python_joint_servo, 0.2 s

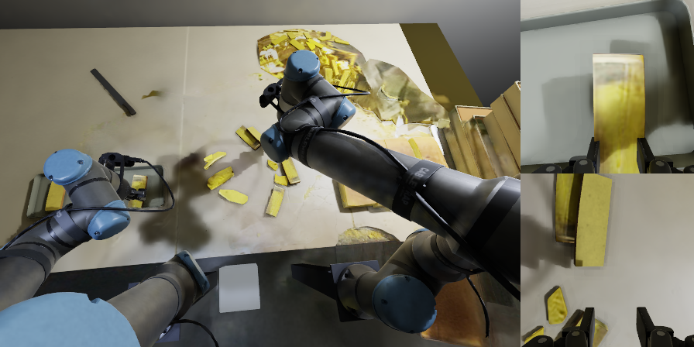R joints -55 -105 -108 -55 89 -10, 526 -122 107, 5 0 -100, 71 -71 4, 39. L joints -56 -83 -145 -37 92 39, 344 399 47, 7 5 -100, -9 -99 -6, 34. Camera 130 20 765, 36 -7 -93, -8 -100 4
right.servo_j([-0.956, -1.833, -1.893, -0.967, 1.548, -0.177])
right.gripper.move(0.039)
left.servo_j([-0.979, -1.453, -2.539, -0.643, 1.603, 0.684])
left.gripper.move(0.034)

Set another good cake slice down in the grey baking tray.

right.servo_j([-0.880, -1.788, -1.988, -0.945, 1.567, -0.127])
right.gripper.move(0.040)
left.servo_j([-0.801, -1.539, -2.447, -0.675, 1.590, 0.809])
left.gripper.move(0.000)
